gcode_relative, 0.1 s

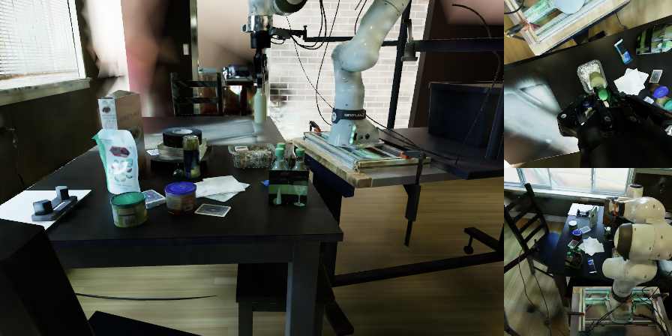R 342 -47 330, -1 0 -100, 44 90 0, 26. Camera 649 1162 402, -21 -93 -32, -98 22 0

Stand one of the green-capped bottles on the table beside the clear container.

G91 G1 X1.1 Y-7.5 Z-3.5 A-0.1 B0.0 C-0.3 S0.4
